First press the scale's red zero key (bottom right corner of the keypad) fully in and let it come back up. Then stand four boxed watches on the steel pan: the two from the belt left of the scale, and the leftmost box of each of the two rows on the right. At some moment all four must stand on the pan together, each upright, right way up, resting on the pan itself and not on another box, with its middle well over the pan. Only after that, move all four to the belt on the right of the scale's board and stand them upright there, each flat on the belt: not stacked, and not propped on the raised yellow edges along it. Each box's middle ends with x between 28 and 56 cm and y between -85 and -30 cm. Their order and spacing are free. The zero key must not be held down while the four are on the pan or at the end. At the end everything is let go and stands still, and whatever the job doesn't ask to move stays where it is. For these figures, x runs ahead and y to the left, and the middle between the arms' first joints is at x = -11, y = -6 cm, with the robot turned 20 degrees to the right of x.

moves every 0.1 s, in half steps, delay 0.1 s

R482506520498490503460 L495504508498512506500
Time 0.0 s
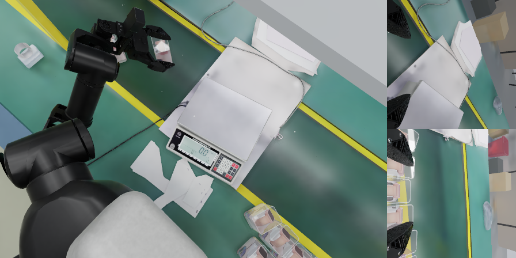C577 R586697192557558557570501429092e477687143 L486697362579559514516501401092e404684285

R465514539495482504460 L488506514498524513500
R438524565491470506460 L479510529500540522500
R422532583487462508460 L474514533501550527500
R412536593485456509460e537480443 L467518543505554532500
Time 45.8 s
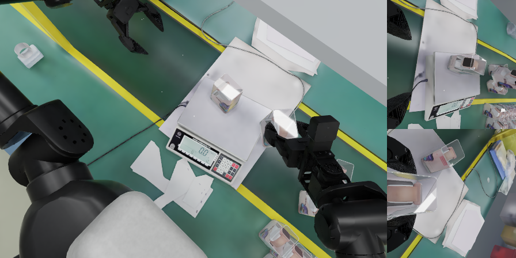C577 R569683295497570571600500504066e564615169 L472683360562571465451500413089e389593323

R610594467497518501490
R606596469499518502490
R601600470499516502490
R594606473499514502490
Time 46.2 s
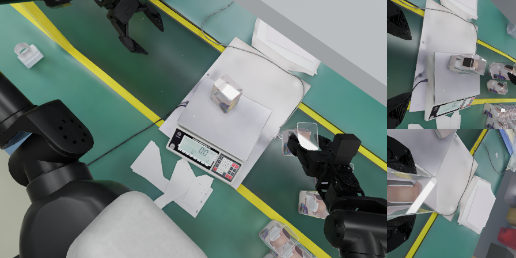C577 R592701289506571571600500492066e564624169 L472683360562571465451500413089e389593323

R583610476500514500490
R575614477497512501490
R546598485497508501490
R527576491
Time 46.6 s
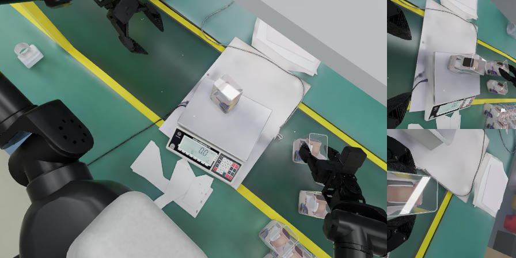C577 R608722285512571570599500483066e562634173 L472683360562571465451500413089e389593323

R507542497
R499516497
hold
R498496503
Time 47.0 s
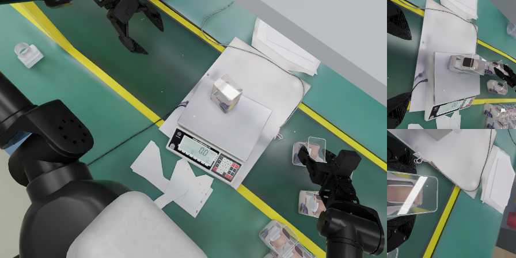C577 R608727284512571569599500483066e560638176 L472683360562571465451500413089e389593323

R501498503
hold
hold
hold
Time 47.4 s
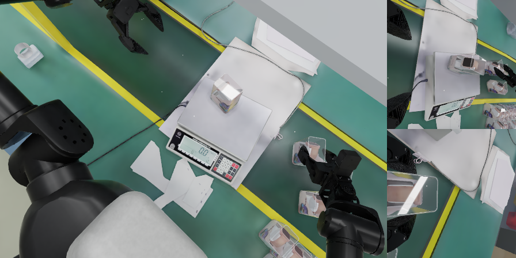C577 R608727285512571570599500483066e560638176 L472683360562571465451500413089e389593323

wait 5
R500510500
R500520500
R498530496
R498532496
R498520496499500502516
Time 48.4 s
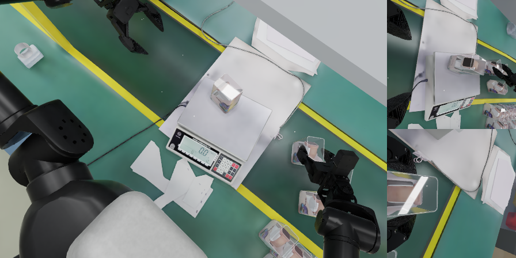C577 R609731285512570570599500483066e560640178 L472683360562571465451500413089e389593323

R497508498499500502516
R499502497500502500514
R499502497500502500507
R499476497
